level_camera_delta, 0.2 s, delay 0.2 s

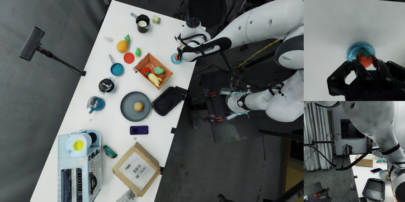R 224 844 455, 2 100 -2, -24 -1 -97, 41. Camera 886, 0 99 10, 100 0 0

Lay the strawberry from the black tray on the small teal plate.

R495506507502500502528
